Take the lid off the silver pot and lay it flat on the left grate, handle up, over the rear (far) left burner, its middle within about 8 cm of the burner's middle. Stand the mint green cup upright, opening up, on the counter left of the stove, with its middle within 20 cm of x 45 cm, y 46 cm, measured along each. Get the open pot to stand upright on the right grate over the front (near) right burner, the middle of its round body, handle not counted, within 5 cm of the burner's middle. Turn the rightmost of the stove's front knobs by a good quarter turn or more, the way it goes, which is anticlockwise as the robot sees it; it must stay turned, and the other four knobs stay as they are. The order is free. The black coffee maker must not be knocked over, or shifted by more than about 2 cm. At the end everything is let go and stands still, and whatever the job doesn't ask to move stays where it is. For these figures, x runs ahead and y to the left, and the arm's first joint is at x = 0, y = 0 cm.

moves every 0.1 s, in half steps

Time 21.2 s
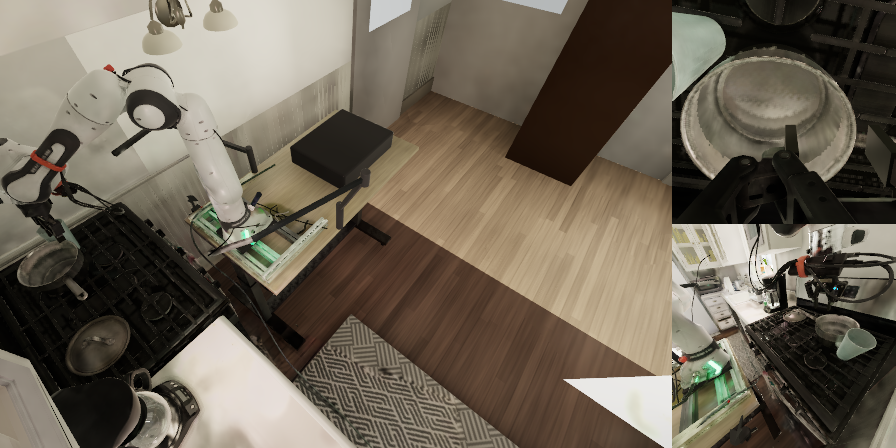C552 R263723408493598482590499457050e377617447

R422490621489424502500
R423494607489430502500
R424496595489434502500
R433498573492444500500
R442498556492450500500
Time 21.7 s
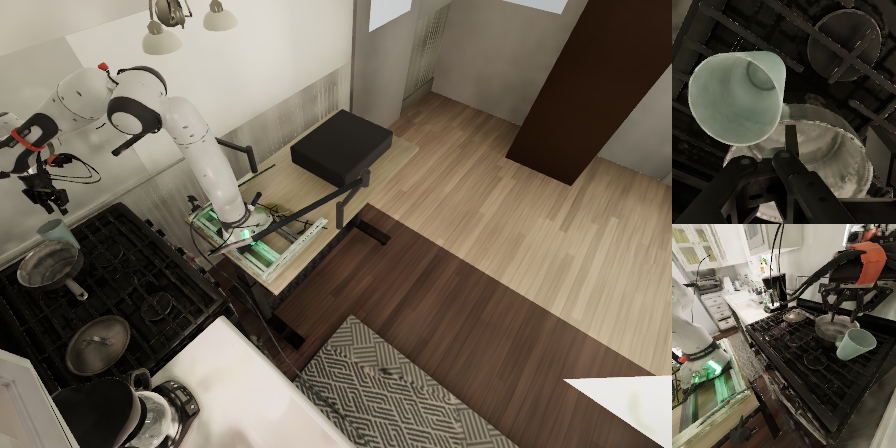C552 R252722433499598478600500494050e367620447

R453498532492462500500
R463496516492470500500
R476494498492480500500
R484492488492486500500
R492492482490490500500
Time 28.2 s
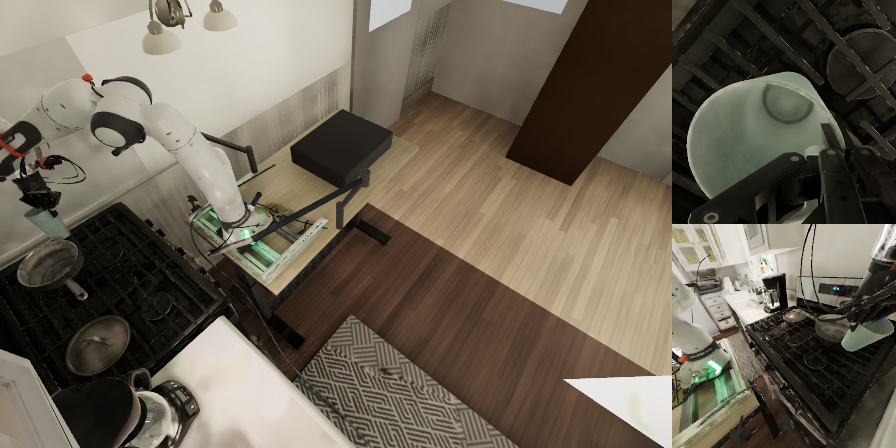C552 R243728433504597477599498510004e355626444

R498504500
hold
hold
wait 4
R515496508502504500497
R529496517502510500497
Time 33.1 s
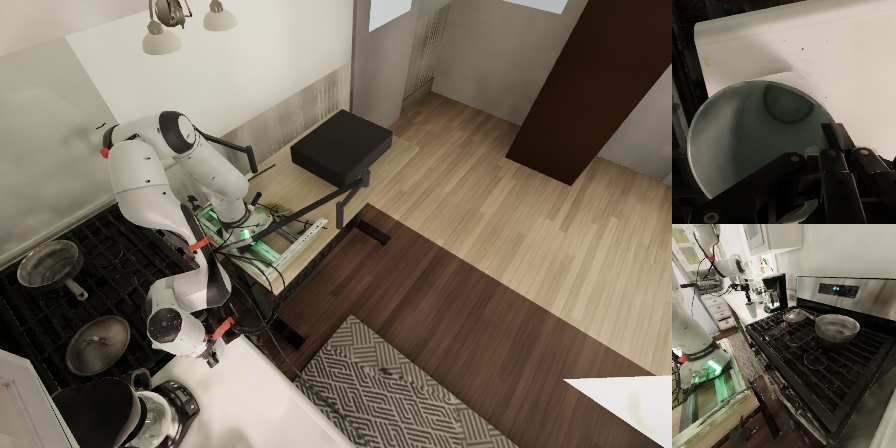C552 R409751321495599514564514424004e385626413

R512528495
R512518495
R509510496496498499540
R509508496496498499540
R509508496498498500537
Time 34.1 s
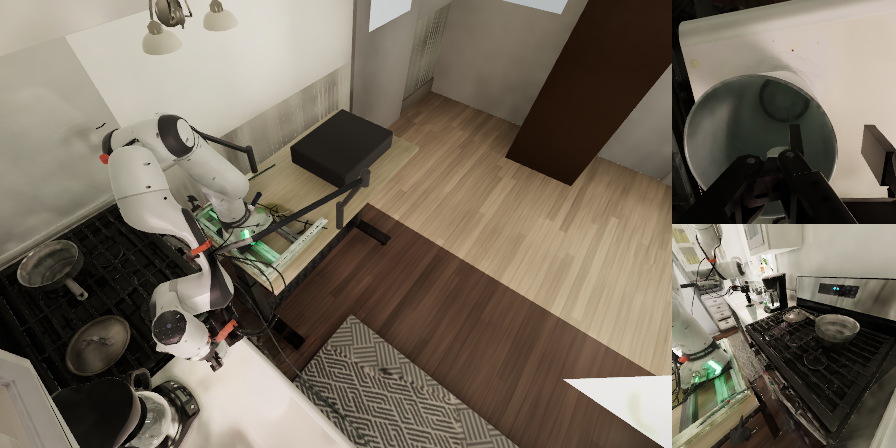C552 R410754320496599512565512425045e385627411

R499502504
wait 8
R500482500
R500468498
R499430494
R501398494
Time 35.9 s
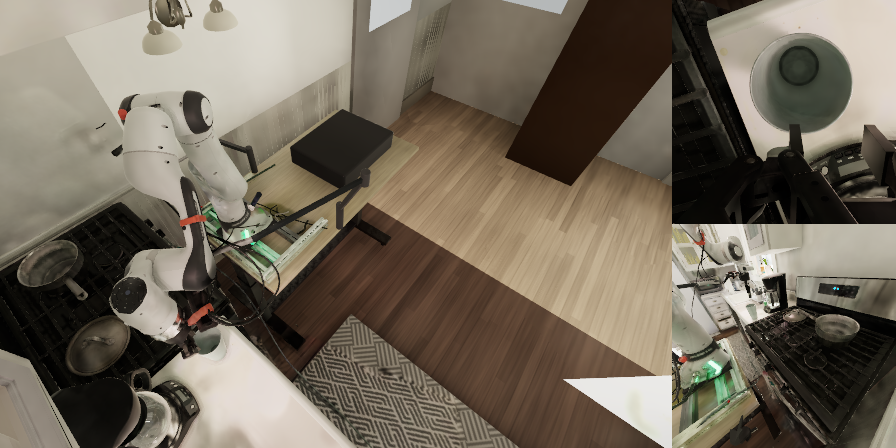C552 R399730323501600505549503413045e395618430

R355440608489562502505
R352468605493568503500
R354486597496568501500
R355500591496570499500
R359504584497572497500
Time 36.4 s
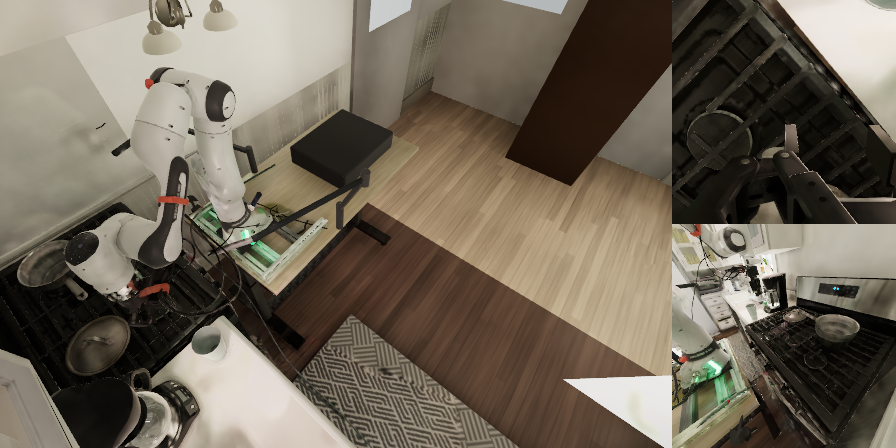C552 R367724341499600501509501400050e406615446

R362506580497572497500
R364504579497572495500
R367504577497572495500
R367504577499572496500
R365504577496572501500
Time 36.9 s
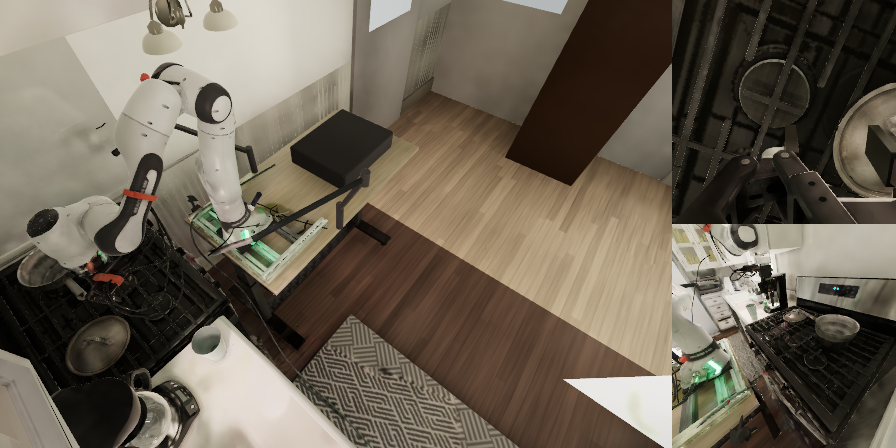C552 R338725358500600500464500407050e405614447

R362504578495572505500
R361506582492572508500
R361508584491572510500
R360510586491572512500
R360510588493572513500
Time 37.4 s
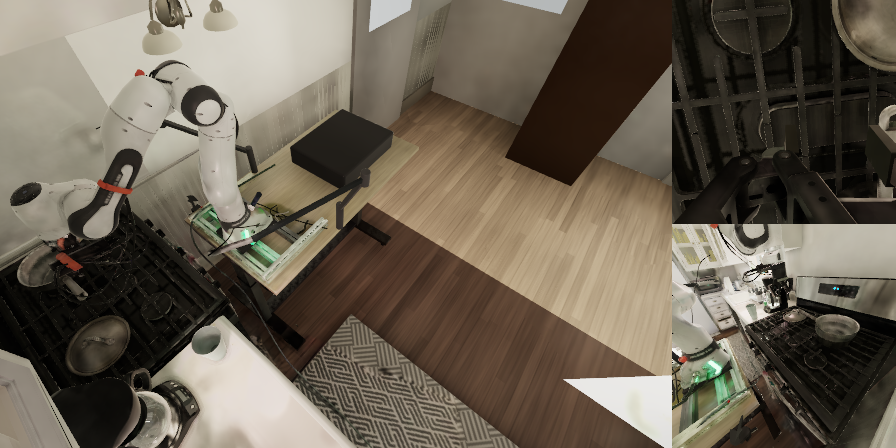C552 R310725375491599496426490433050e402614447

R362512587491572512500
R362514587491572510500
R372514579491566510500
R381514570492560508500
R397512552492550506500
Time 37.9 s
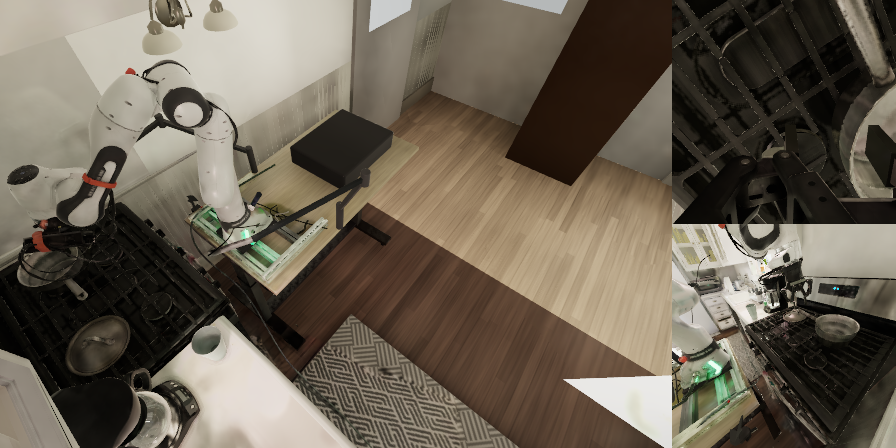C552 R286726393480598496407479470050e396614446

R410510540493544504500
R430508525495532503500
R445508516496524501500
R464506504498516500500
R476506498499510498500
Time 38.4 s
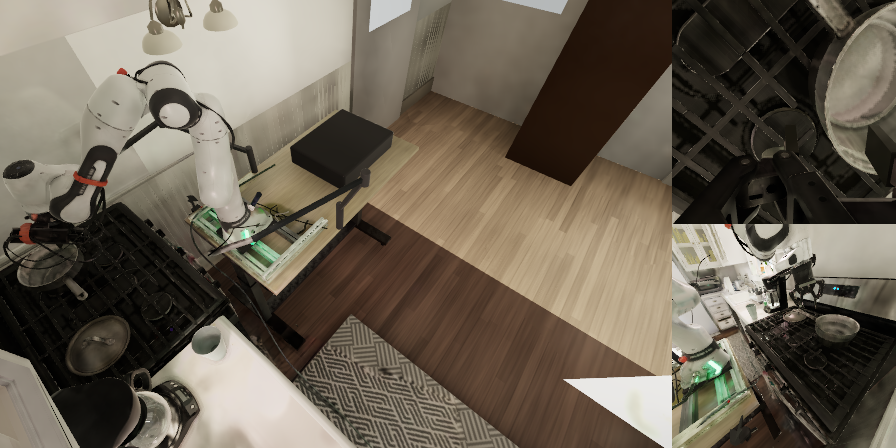C552 R276726399476597497404476487050e390614446

R485506494500506498500
R487506495
R489506495
R489506493
R491506494
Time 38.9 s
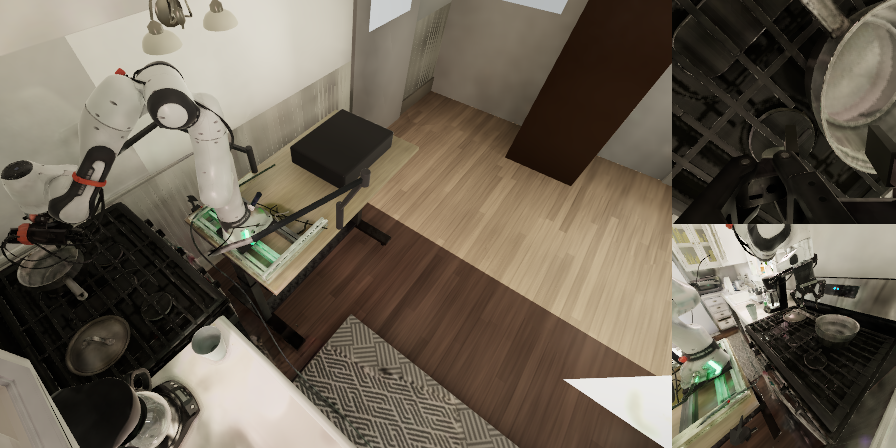C552 R275727399476597497404476488050e389615446

R493504496
R499502498
hold
R504498501
R506498501
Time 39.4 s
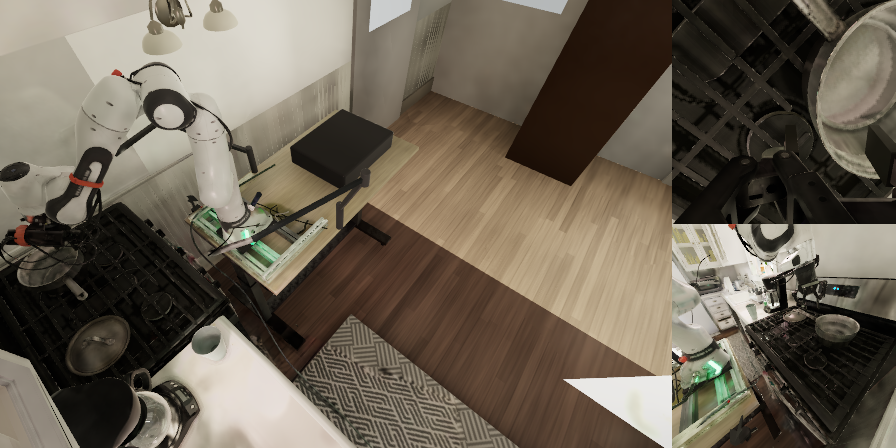C552 R274727398477597497403476489050e387615445

R505498503
R503498503
R503498503
R503498503
R501498502
R501496502
R498510500
R494524499500502500500
R487550495500506500500
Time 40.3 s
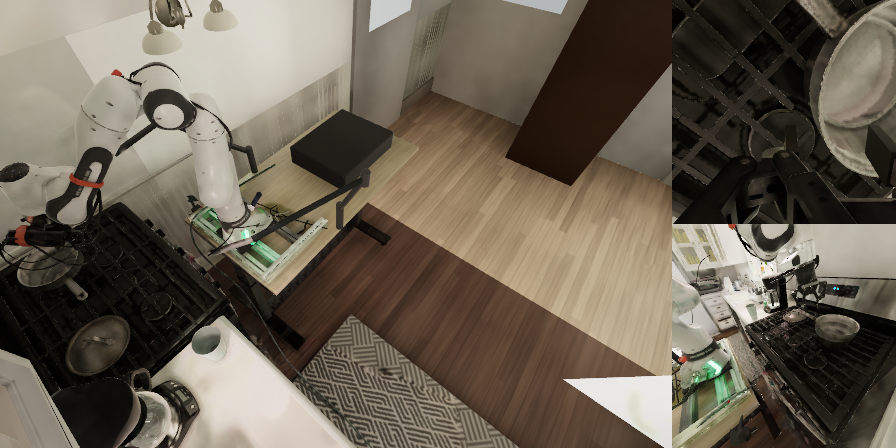C552 R274728398477597499403477489050e386615445

R480578491498508500500
R473590485498508500500
R471592485496506501500
R471584485496504501500
R471576485
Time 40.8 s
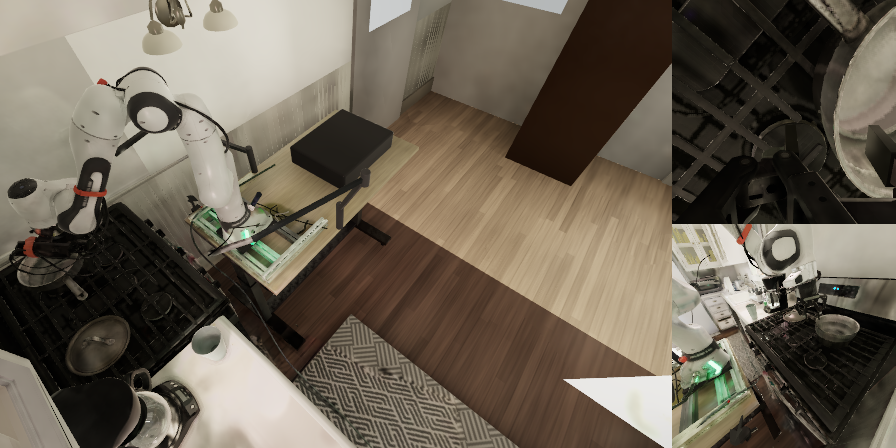C552 R272742398478598501403478493050e376617444

R470566487
R472564489
R474554490
R478546491
R482532490
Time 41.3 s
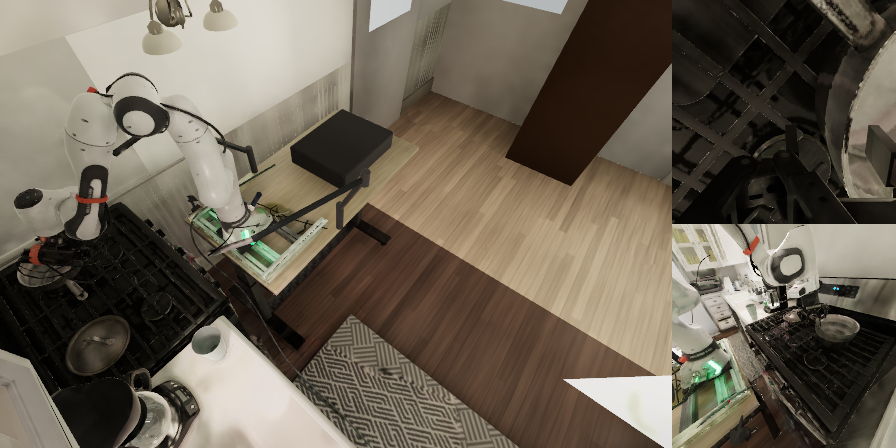C552 R269751398478598501403478494050e368620443

R486520490
R488512491
R490508491
R492508492497500503460
R492510492497500503460
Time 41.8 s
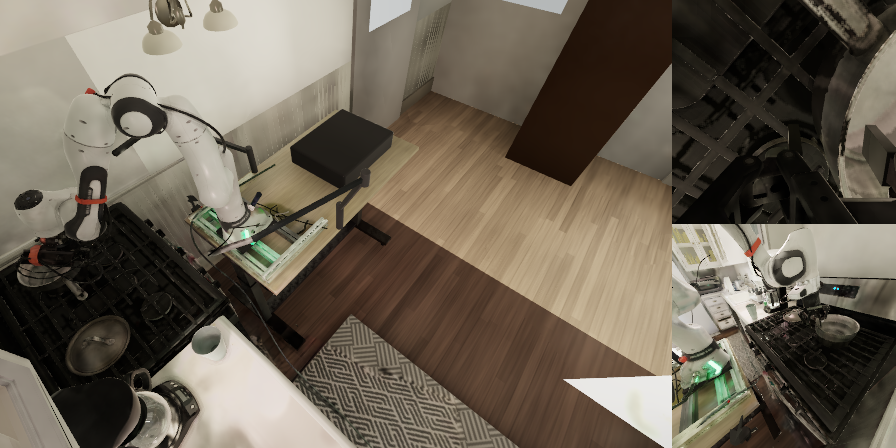C552 R268751397478597500403478494041e366621443

R494510492498500501460
R497510493498500501465
R499506496498500500475
R499502498500500500485
R500500500500500500494
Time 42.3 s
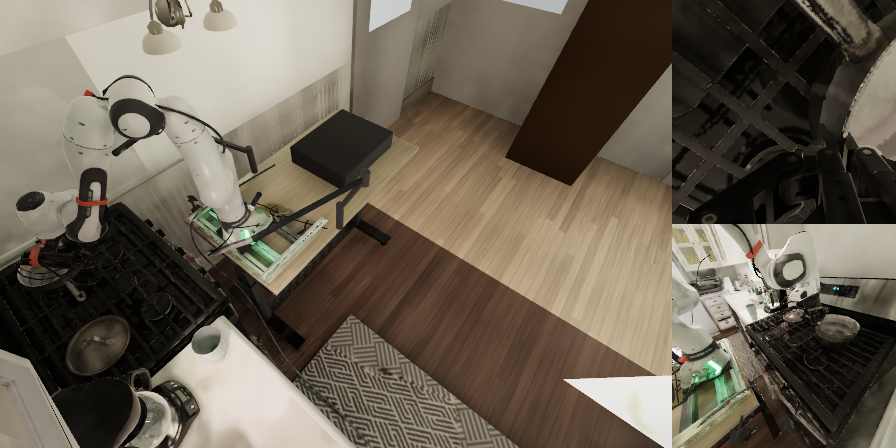C552 R268753396477597499403477494007e365621442

R501500502500500500494
R501500502500500500494
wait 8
R503488503
R503476505
R506456508
R509434512
R513422515
R511414513
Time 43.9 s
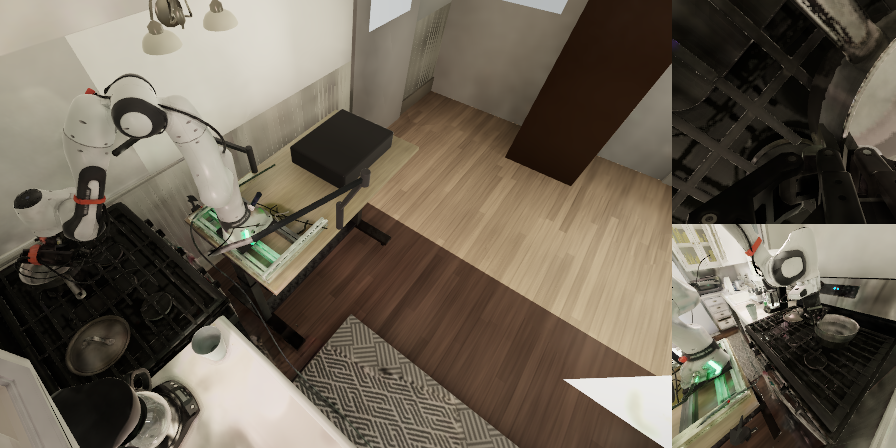C552 R269751397479598499402479495007e367621442

R506420508
R503432505499496504494
R502444500499496504494
R500452498499496504494
R499456498499496506494
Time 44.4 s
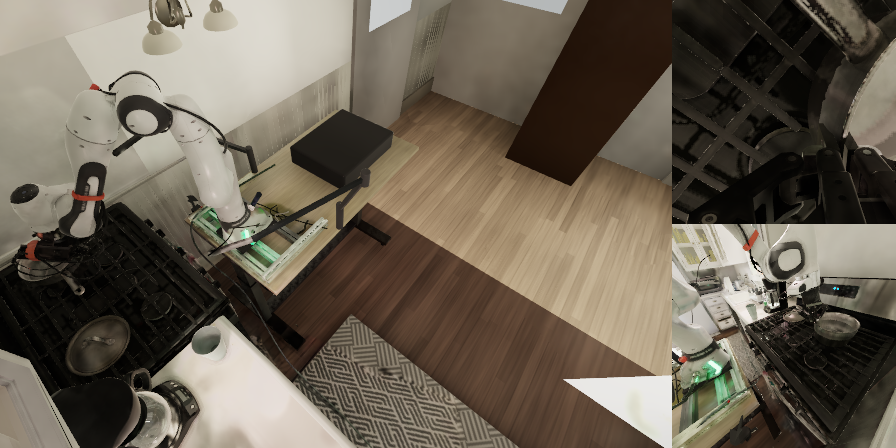C552 R270747399479598500402479495007e371619443

R497456497499496506494
R499458498
R500468498
R502482499
R502496500
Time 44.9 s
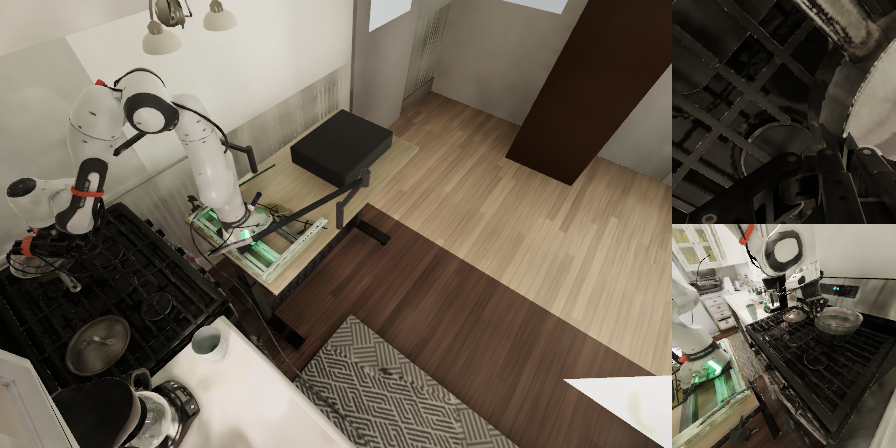C552 R269740398476597499403476494007e375617444

R500506500
R498508501
R496506499
R495504497
R493504494
R493504494
R493504494
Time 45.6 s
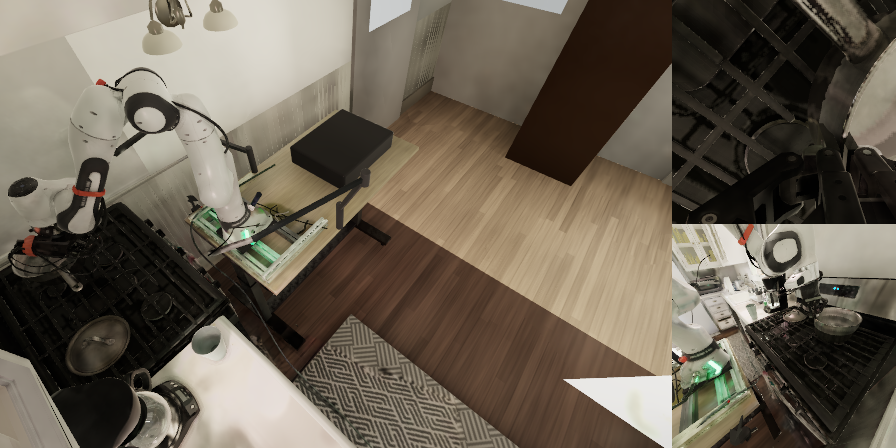C552 R270741399477597499403477494007e375617444

R493502494
R493500494
R493500494
R495500497
R497500497
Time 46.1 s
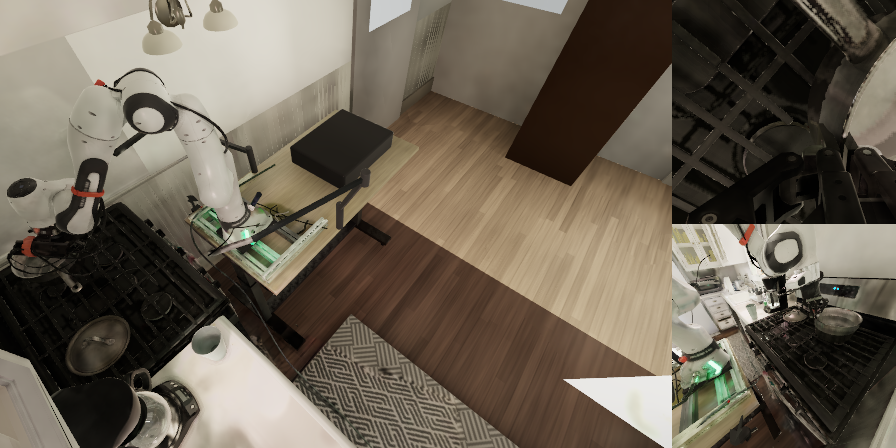C552 R269741399477597499403477494007e375618444

hold
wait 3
R511498515
R520498529500498500494
R544496566500496500494
R564492602500492500494
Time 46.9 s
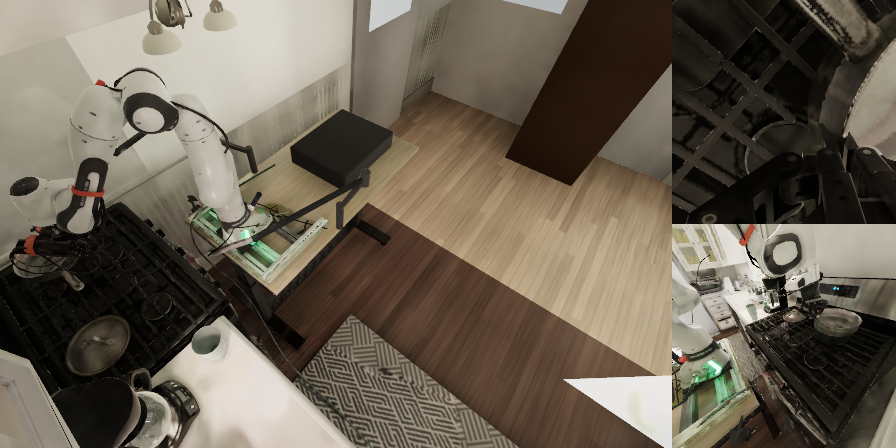C552 R271742401478598498403478492007e376617444

R584486631502492500494
R597480644501490502494
R598484632501490504494
R594490617501490504494
R574514579501494504494
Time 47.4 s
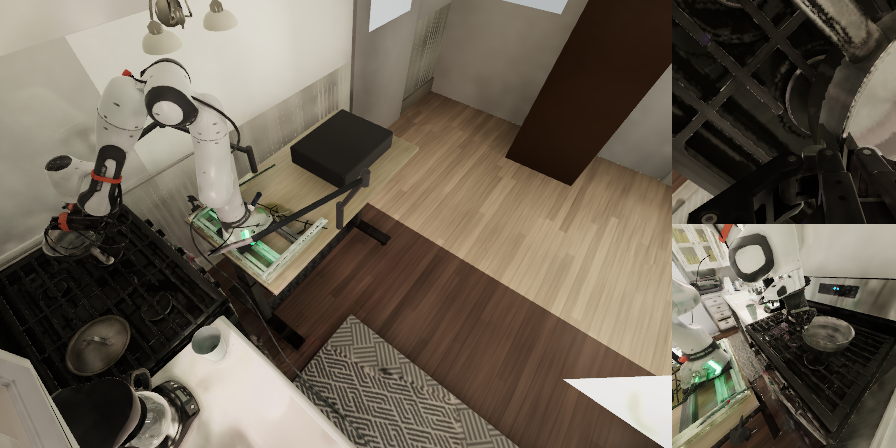C552 R283743424479598497403479487007e390614449

R554536550
R533544524
R522544513
R510538509
R504532507
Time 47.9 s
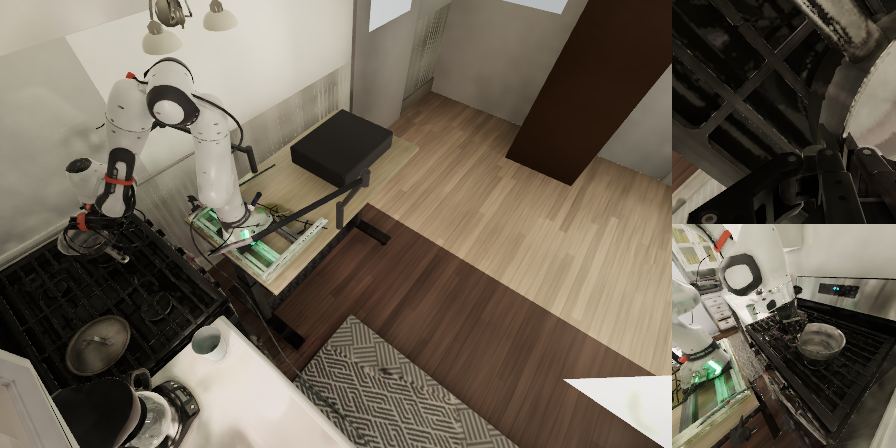C552 R288750427478597497404478486007e391614449

R503522507
R502512509
R502504509501498502538
R502500509501498502538
R506502510502498500535
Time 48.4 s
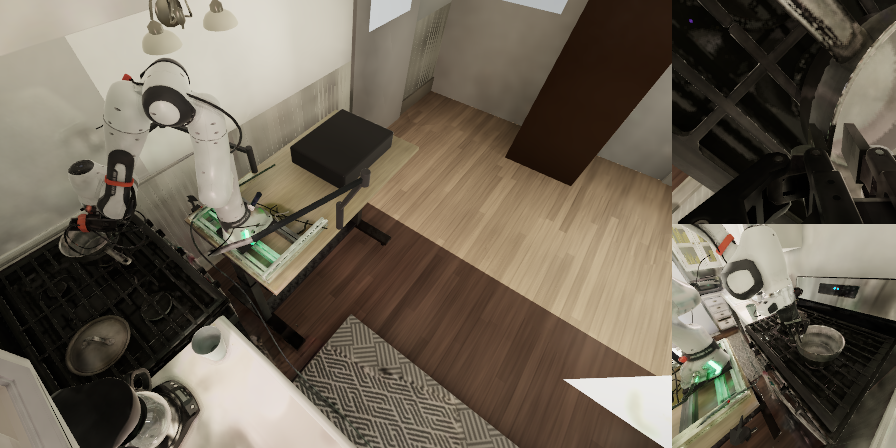C552 R287750427475597496404475486024e388614449

R514508511503500497526
R518512512503500495516
R520516511501500494507
R520516509501498494500
R517512506
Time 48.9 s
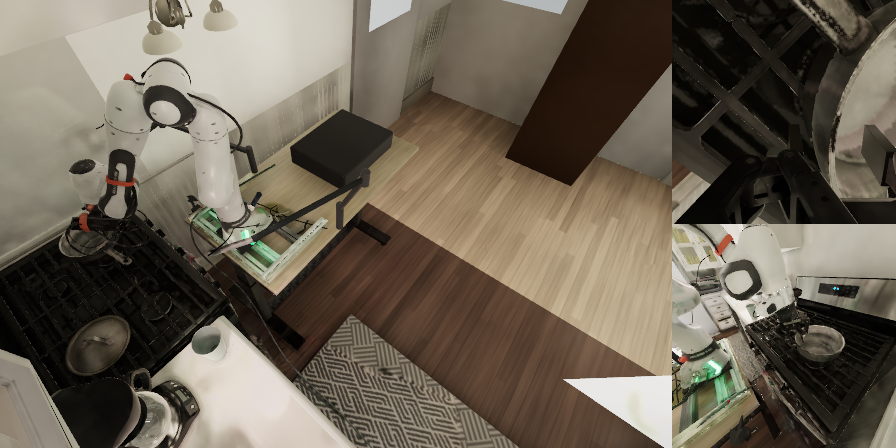C552 R288751428476597496404476486045e389614449

R510508502
R504502499
hold
hold
R499498496
R499498496
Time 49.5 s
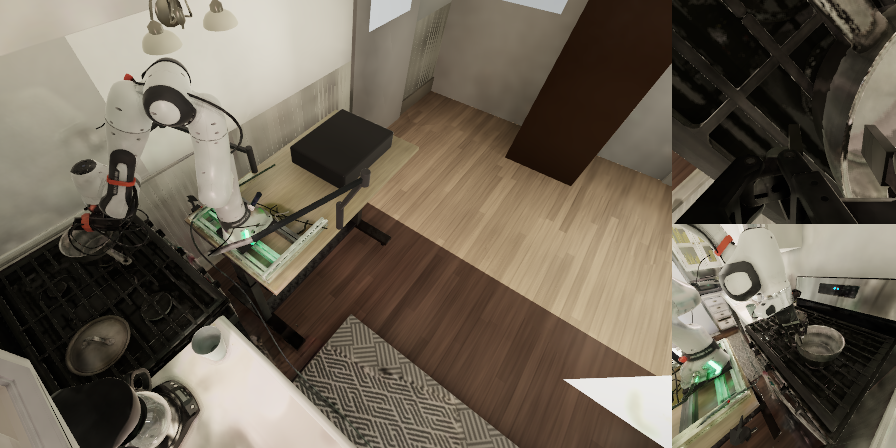C552 R289752429477597497404477485045e389614449

R499498496
hold
hold
R502484499
R506468499
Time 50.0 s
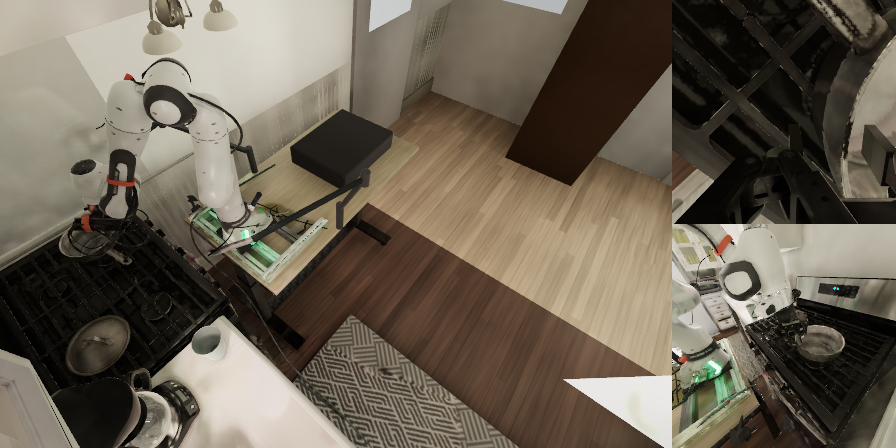C552 R289751429477597497404477485045e390614450

R514438503
R521414505
R528418513498514500500
R534434520496528499500
R540462532493550496506
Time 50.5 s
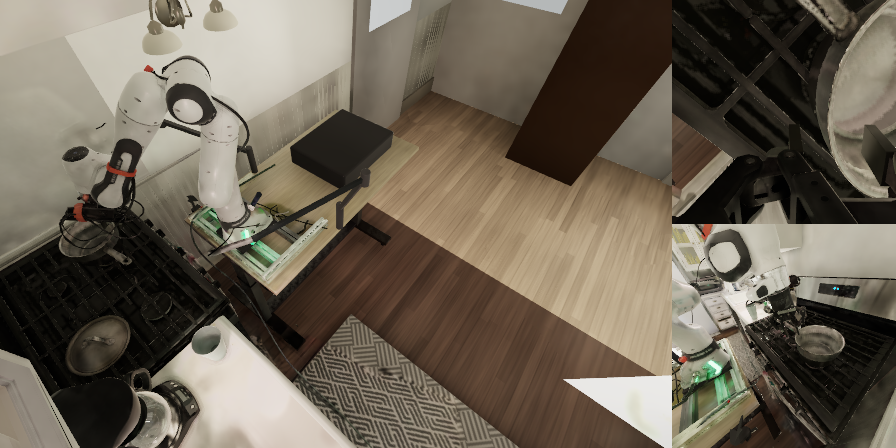C552 R292739430479598497403479491046e403614451

R547486544490570491506
R554504558488590489510
R561512566487604487505
R563516572487612487509
R563518574487616487505
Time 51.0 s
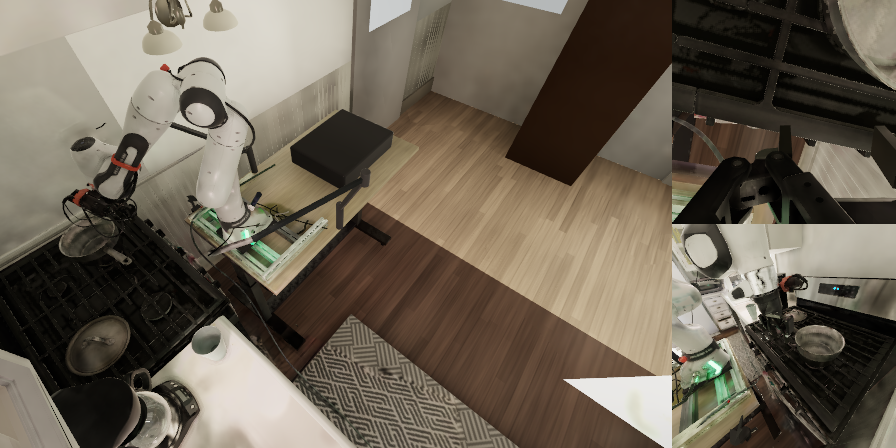C552 R302739441487599498412489547059e412615450

R556522577487616487511
R549526577487618487506
R537536577480616487509
R527542578476614490500
R514552579462610495500
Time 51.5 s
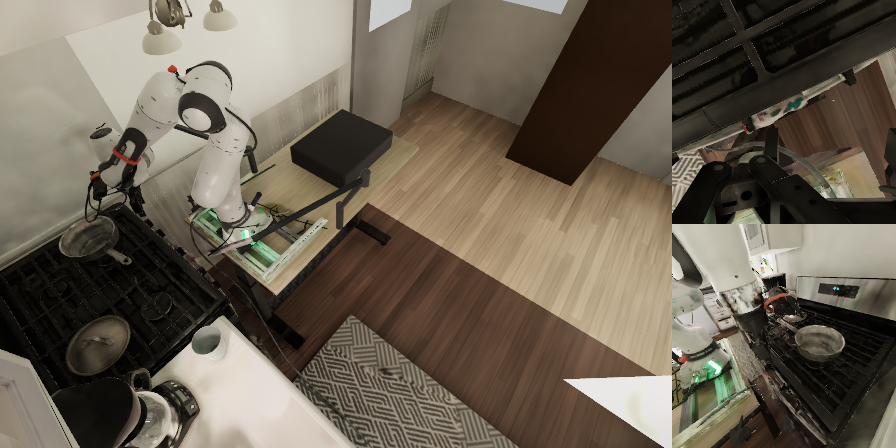C552 R310743453493600493458503591072e415616447

R501562582452608503500
R485576589447606508500
R475586597445604507500
R468596601445600507500
R461604604447598506500
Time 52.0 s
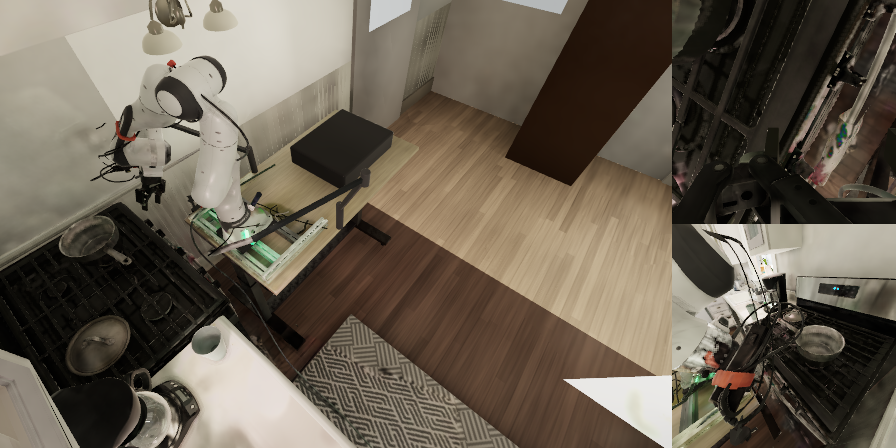C552 R308754467471588461526546585071e401615457

R452610606450596505500
R450614607450596503500
R449618595442584494500
R452620583434572491500
R457620568420550481500
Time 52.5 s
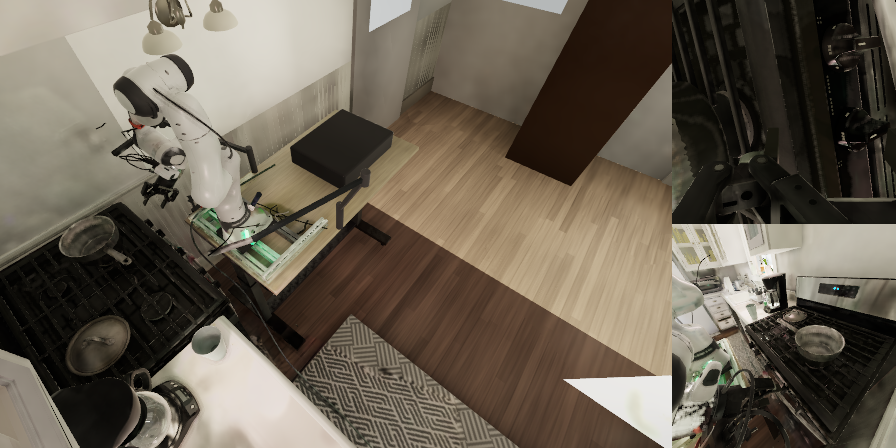C552 R299767479443566451557574534071e370621467

R463622553407534476500e290648625
R467626537398522472500e309684646
R470632522390514470500
R474630504394508471500
R477626494398504472500
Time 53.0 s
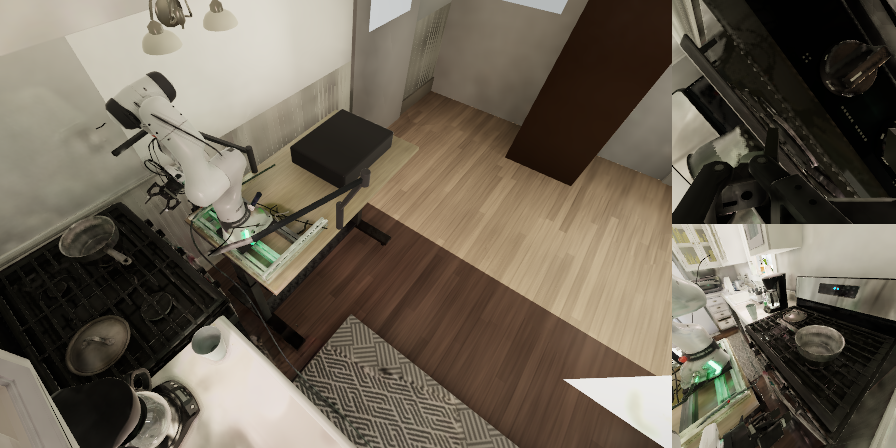C552 R290780484438532429564573477071e343647488

R480610489411502475500
R484592490425500480500
R489572493442498484500
R495554497456498486500
R502538499470498487500
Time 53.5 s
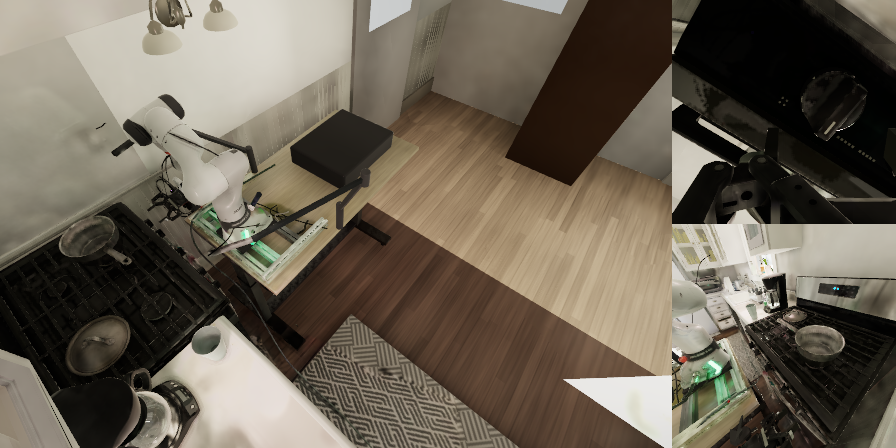C552 R285792483437507422567555450071e336673502

R507528497482496490500
R511520496488496491500
R512518495490496491500
R514518493492498490500
R516520492492498490500
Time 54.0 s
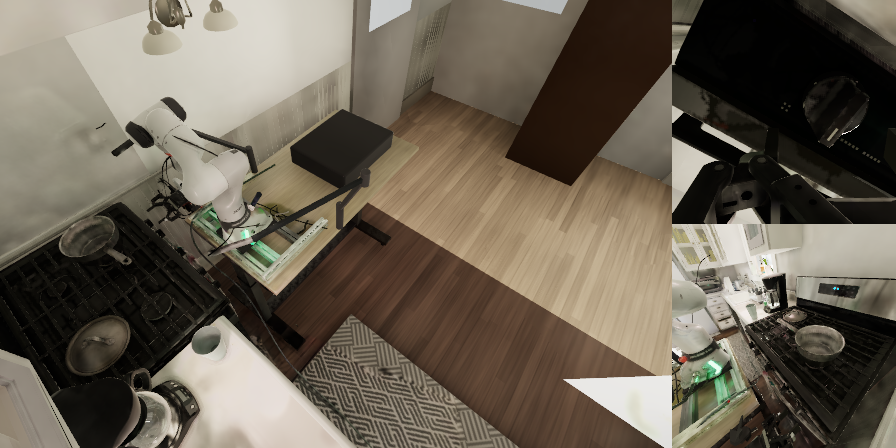C552 R285792483438504422568552449071e336676503

R516520493494498492500
R511518498497500493500
R504514501
R500508500
hold
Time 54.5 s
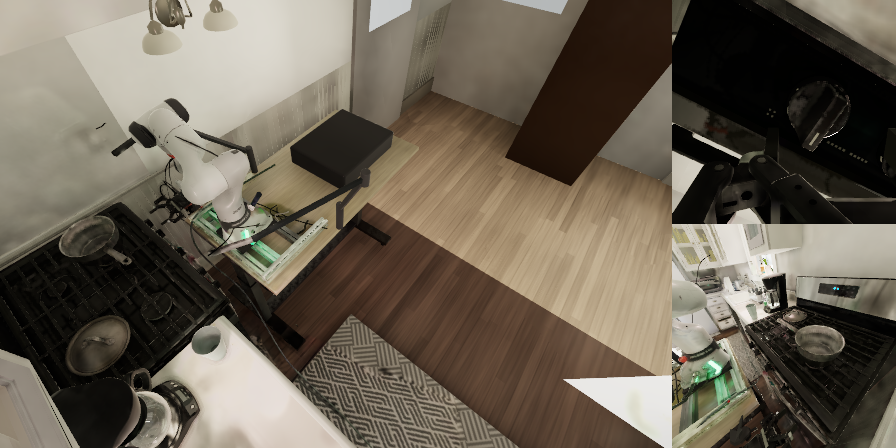C552 R287795483438504421570548447071e337678505

hold
hold
hold
hold
hold
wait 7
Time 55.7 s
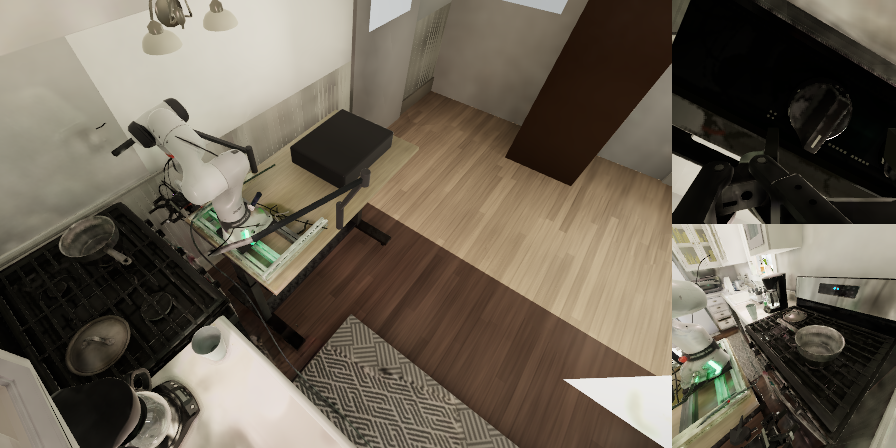C552 R286795483439504421570548448071e336677505

hold
hold
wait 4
R490500491
R482502481
R470502468
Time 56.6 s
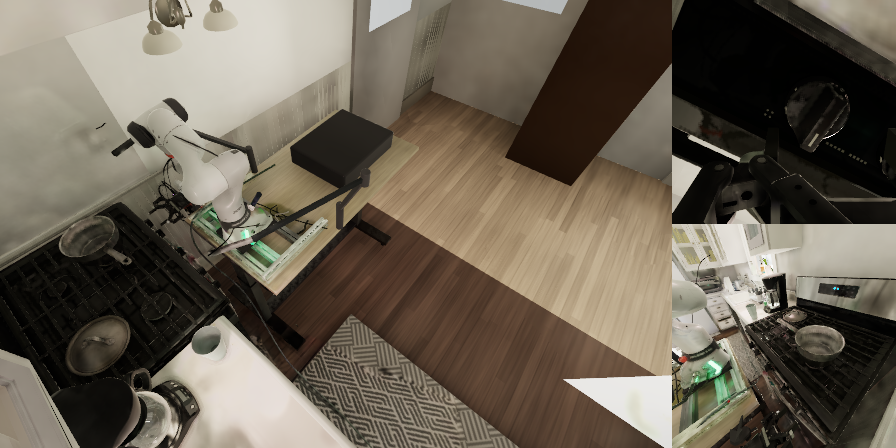C552 R286795481440505421571548449071e336677504

R462504460
R460504462
R462502468
R473502483
R481500495500506502500
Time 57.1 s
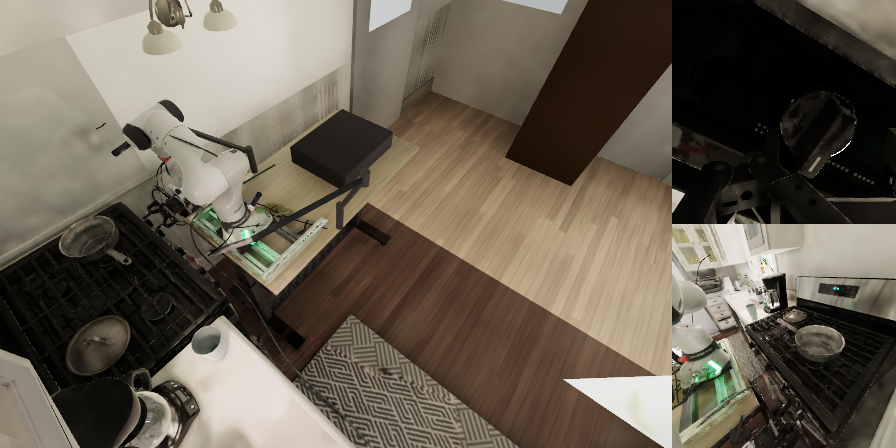C552 R282795474441505419572548450071e333677501

R485500505500508502460
R486500507498508501460
R486500507498508501460
R489500504498506501460
R495506497498504500460
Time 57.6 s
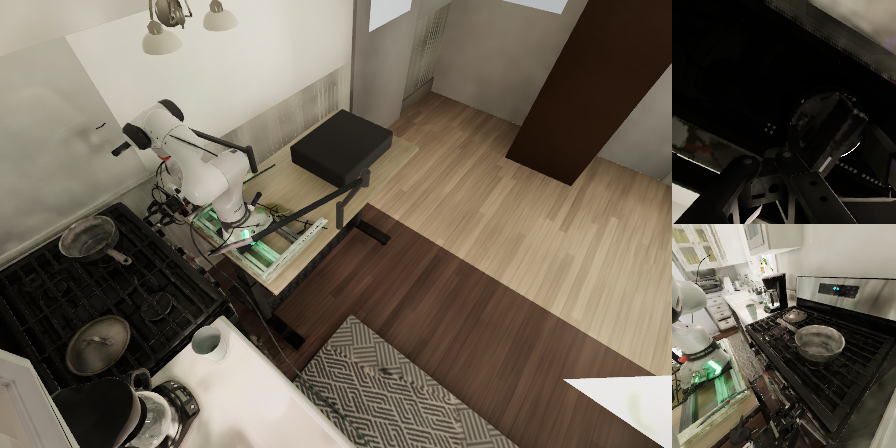C552 R281795476440505420571549449047e334676501

R495506497498504500460
R495506497498504500460
R495506497
R495504497
R495504497
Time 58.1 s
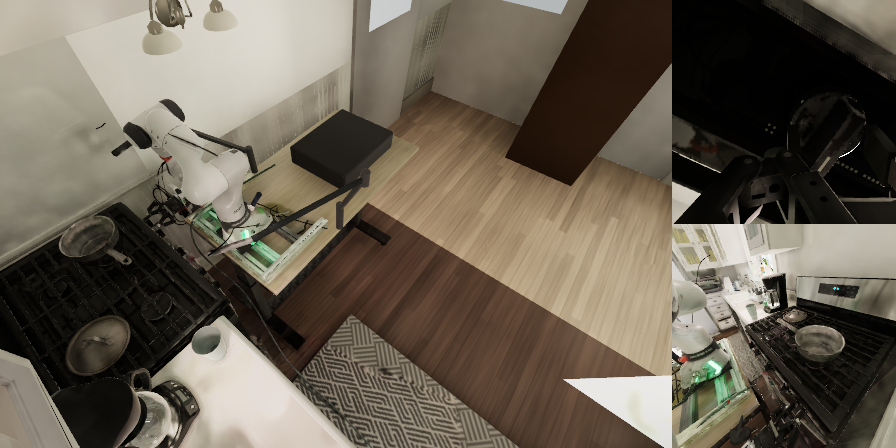C552 R281795476438504421570548448047e334676502

R495504497
R495504497506498510490
R495504497514498518490
R495504497530496538490
R495504497543494553490
R493504496554492566490
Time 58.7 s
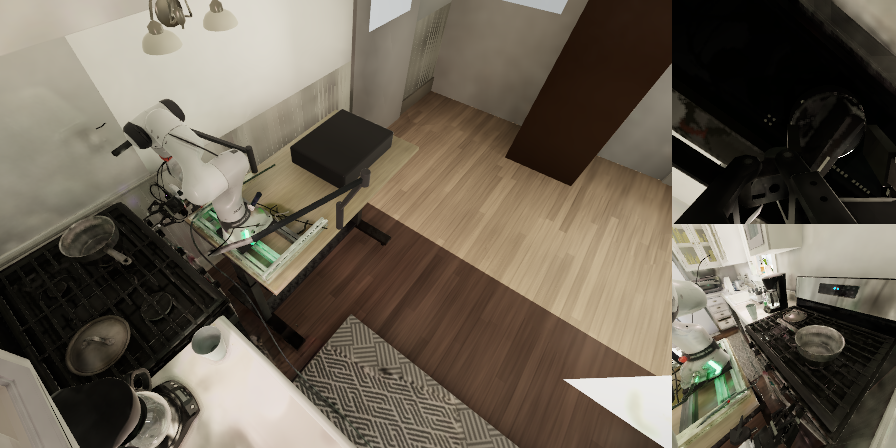C552 R281795476438504422561566456047e334676502

R493504496563492574490
R493504496567490580490
R493502496569488582490
R491502496571488583490
R490500498571488581490
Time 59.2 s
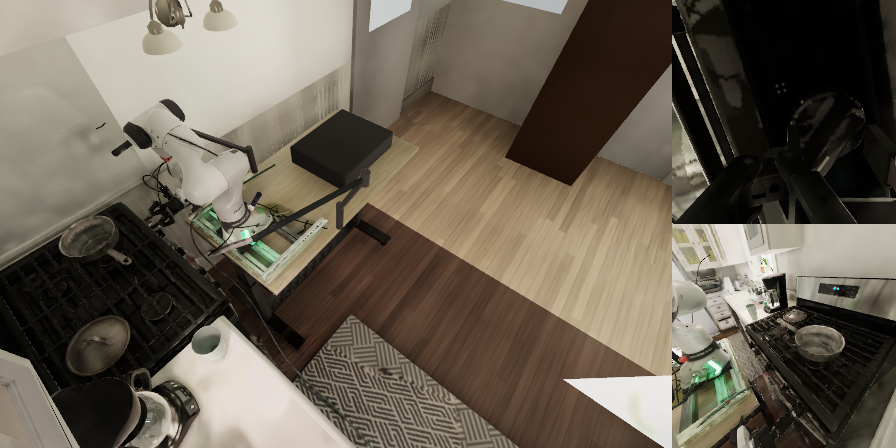C552 R281796475438505422520598491047e334676502

R490500498571488581490
R490498498573488581490
R490498498570488576490
R490496498569488574490
R491496496561488564490
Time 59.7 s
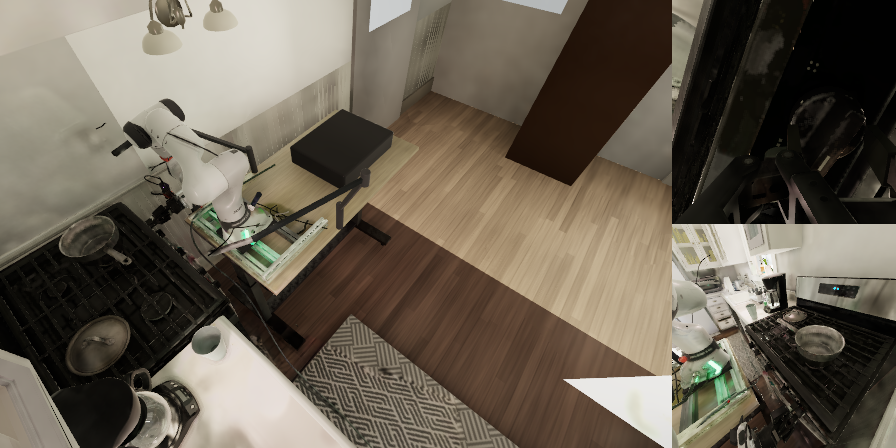C552 R281796476437506422471591531047e334676502

R491494496553488554490
R491494496542490541490
R491494496532492530490
R491492496522492522490
R491492494515494516490
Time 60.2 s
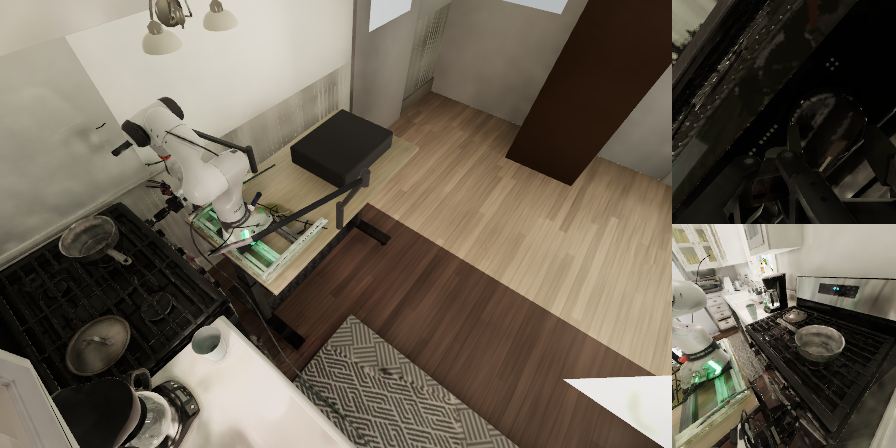C552 R281796476438510422455576546046e334674501

R491492494509494512490
R491492494507494512490
R491492494505494512490
R491492494506494510490
R491492494506494510490
R491492494506494510490
R491492494506494510490
R491492494506494510490
R491492494506494510490
R491492494506494510490
R491492494506494510490
R491492494506494510525
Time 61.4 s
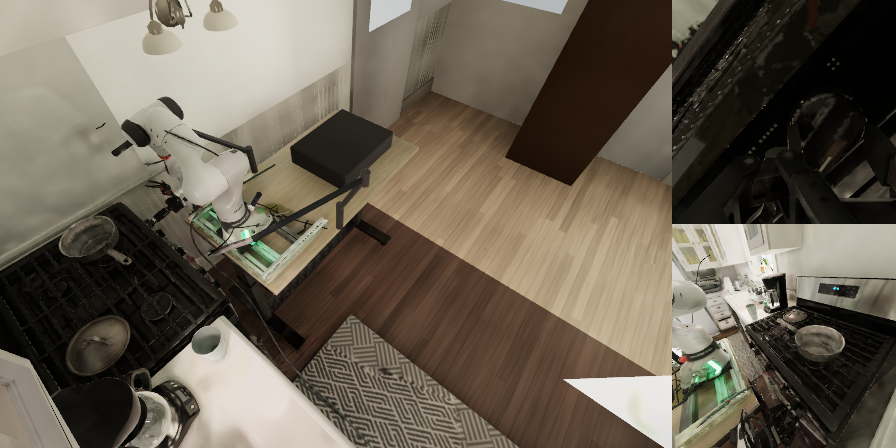C552 R281796476438510422454575547046e334673501

R491492494506494510525
R491492494506494510525
R495496497506494508517
R501498504505496505508
R504498509503498503500
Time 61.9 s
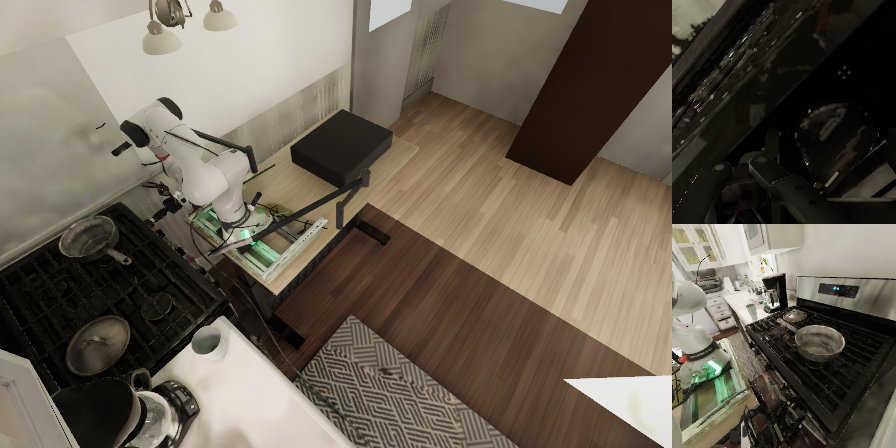C552 R279796474439509421450572548071e334673500

R505500512
R506500510
R506500508
R505498503
R502496499
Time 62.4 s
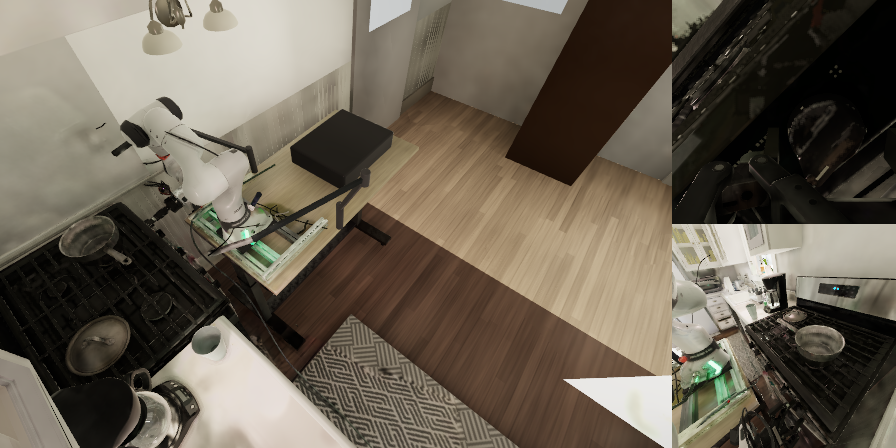C552 R280796476438511422450572549071e334673500

R501496494
R511490507
R520486519
R535482541
R545476554
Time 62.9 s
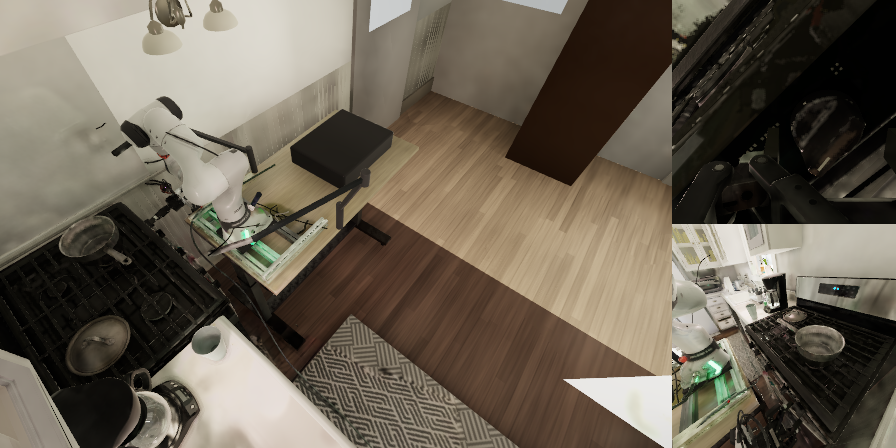C552 R283795478439510421450572548071e334673500

R541474553
R533474545
R520478527
R509482512
R503486503
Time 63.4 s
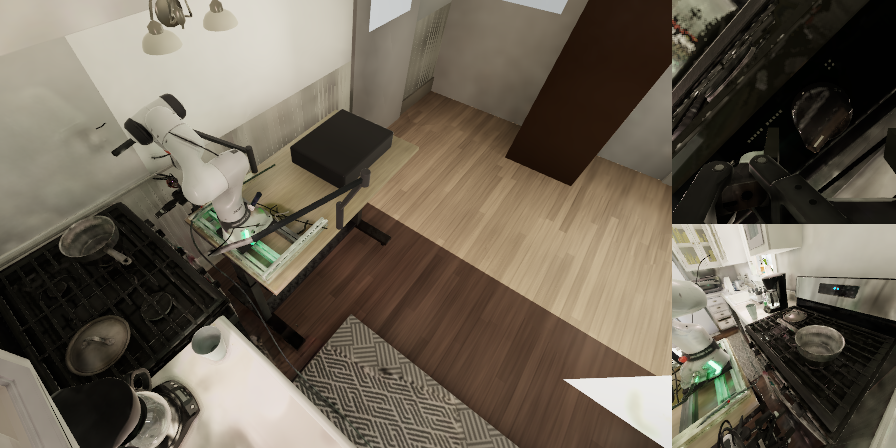C552 R288793485439510422450572549071e337672503

R502488499
R502488500
R500490502
R500494502
hold
